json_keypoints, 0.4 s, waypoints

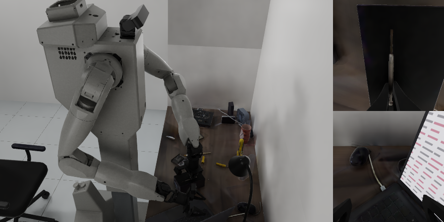R 452 -246 115, 94 -1 -35, -1 -100 0, 89. L 396 -25 71, 0 1 -100, -49 87 1, 5. Base. Camera 379 -1239 1334, -8 82 -56, 99 10 0
{"right": {"points": [339.9, -244.8, 157.0, 452.8, -191.2, 115.2, 451.9, -300.2, 114.9]}, "left": {"points": [396.1, -26.0, 191.4, 389.5, -14.0, 71.5, 401.9, -35.8, 71.3]}, "base": [0.0, 0.0, 0.000]}

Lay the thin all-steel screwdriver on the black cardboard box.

{"right": {"points": [340.0, -245.4, 156.8, 452.6, -191.5, 114.6, 451.9, -300.6, 114.2]}, "left": {"points": [396.5, -25.9, 191.3, 383.7, -3.7, 71.6, 407.6, -46.2, 71.0]}, "base": [0.0, 0.1, 0.001]}
